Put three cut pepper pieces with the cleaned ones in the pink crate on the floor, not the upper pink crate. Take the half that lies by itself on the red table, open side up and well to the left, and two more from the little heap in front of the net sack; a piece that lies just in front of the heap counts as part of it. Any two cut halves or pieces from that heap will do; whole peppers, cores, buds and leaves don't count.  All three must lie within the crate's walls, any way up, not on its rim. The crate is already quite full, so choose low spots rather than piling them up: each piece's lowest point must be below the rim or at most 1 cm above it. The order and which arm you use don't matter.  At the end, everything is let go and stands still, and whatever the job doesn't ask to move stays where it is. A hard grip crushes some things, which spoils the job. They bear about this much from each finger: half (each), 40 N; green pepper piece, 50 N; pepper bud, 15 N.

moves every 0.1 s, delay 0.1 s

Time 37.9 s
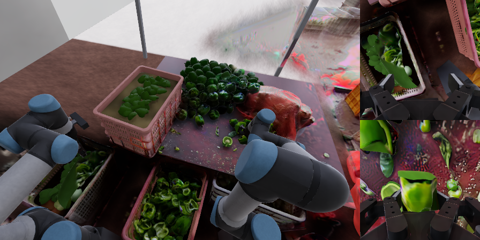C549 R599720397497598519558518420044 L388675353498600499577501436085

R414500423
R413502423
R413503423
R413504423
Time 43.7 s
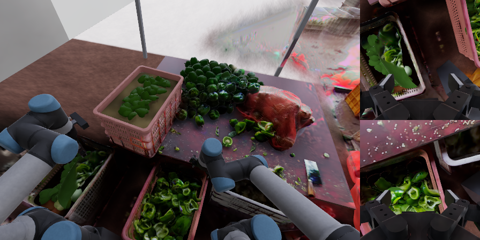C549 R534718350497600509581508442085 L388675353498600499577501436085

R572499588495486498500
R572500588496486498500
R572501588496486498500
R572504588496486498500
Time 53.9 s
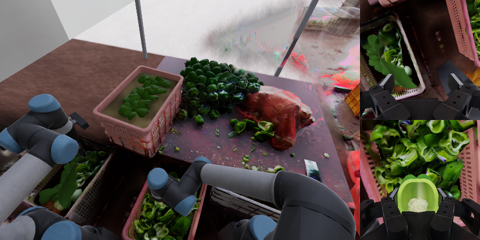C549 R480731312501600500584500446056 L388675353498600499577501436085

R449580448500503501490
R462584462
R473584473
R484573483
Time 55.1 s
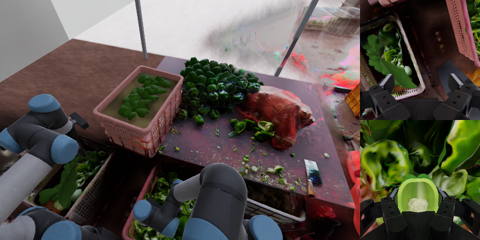C549 R464770297500600500582500443056 L388675353498600499577501436085

R501502498500500500522
R500501498500500500520
R500500499500500500505
hold
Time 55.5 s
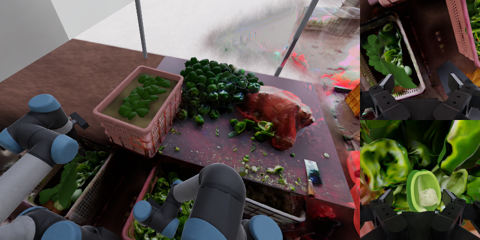C549 R464770297500600500582500443078 L388675353498600499577501436085

hold
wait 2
R500494500
R500488500
R500470500
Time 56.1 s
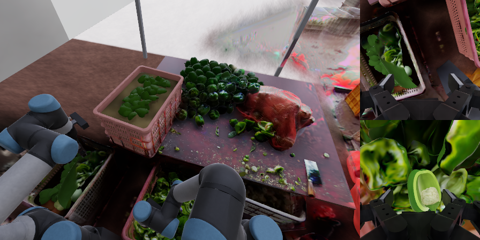C549 R464770296500600500582500443078 L388675353498600499577501436085

R500454500
R499436501
R499424501
R498423501
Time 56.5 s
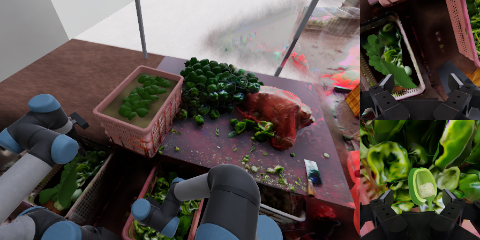C549 R464761296501600500582500443078 L388675353498600499577501436085

R499426501
R499440501
R499453501
R498468501
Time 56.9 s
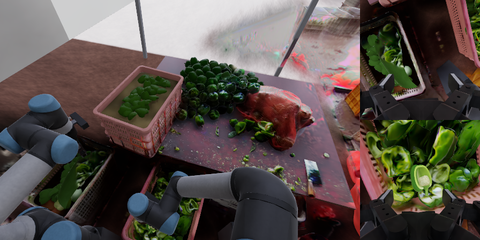C549 R464744296501600500582499443078 L388675353498600499577501436085

R498480501
R498488501
R498493501
R498495501
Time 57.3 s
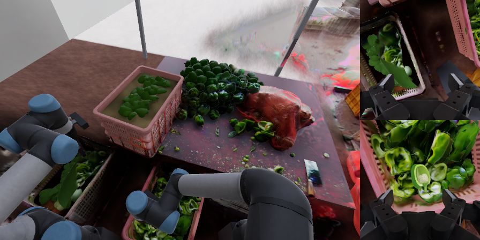C549 R464739296501600500582499443078 L388675353498600499577501436085

R498496501
R498497501
R498498501
hold
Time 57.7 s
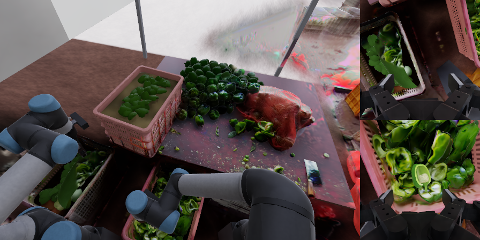C549 R464738296500600500582500443078 L388675353498600499577501436085

hold
hold
hold
hold
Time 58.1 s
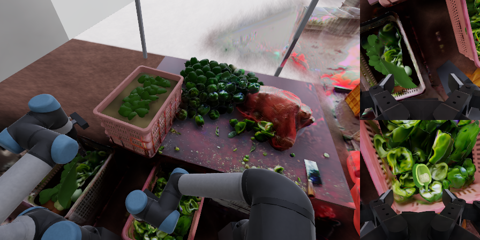C549 R464737296500600500582500443078 L388675353498600499577501436085

hold
hold
hold
hold
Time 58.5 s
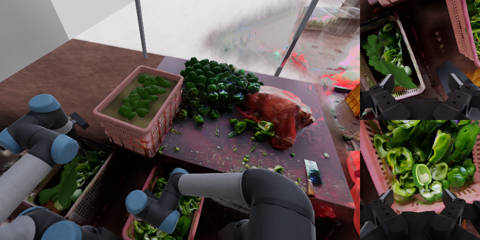C549 R464737296500600500582500443078 L388675353498600499577501436085

hold
hold
hold
hold
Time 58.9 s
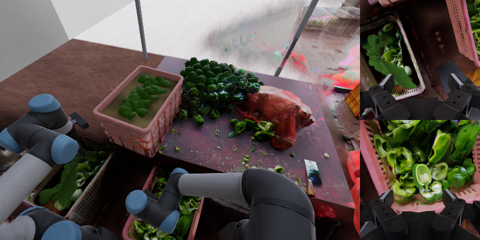C549 R464738296500600500582500443078 L388675353498600499577501436085

hold
hold
hold
hold
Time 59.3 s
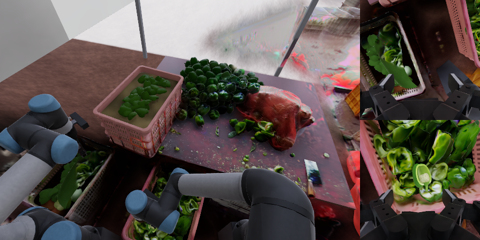C549 R464738296500600500582500443078 L388675353498600499577501436085

done
